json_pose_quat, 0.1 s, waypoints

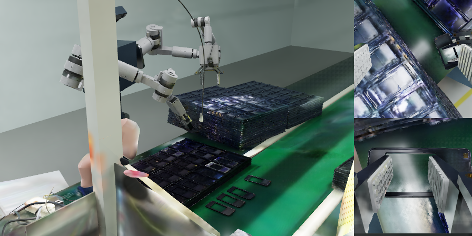R 313 154 79, 35 40 -85, 75 -66 0, 36. L 413 197 302, 15 -31 -94, -90 -43 -1, 79. Camera 936 -1739 849, -32 88 -34, 94 34 0
{"right": {"position": [0.313, 0.154, 0.079], "rotation": [0.113, -0.874, -0.398, -0.254], "gripper": 0.036}, "left": {"position": [0.413, 0.197, 0.302], "rotation": [0.090, 0.834, -0.524, 0.148], "gripper": 0.079}}

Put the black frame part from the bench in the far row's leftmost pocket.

{"right": {"position": [0.334, 0.138, 0.080], "rotation": [0.110, -0.880, -0.386, -0.253], "gripper": 0.047}, "left": {"position": [0.413, 0.199, 0.301], "rotation": [0.094, 0.834, -0.523, 0.148], "gripper": 0.081}}
